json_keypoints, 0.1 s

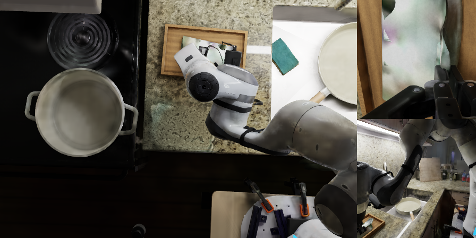R 528 389 52, 34 -2 -94, -94 10 -34, 9. Camera 265 449 1400, 7 0 -100, 4 -100 0
{"arm": {"points": [487.2, 390.6, 164.6, 541.3, 387.1, 56.6, 514.2, 390.0, 46.8]}}

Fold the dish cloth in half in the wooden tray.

{"arm": {"points": [486.3, 390.2, 165.0, 536.7, 387.3, 55.6, 518.0, 389.3, 48.8]}}
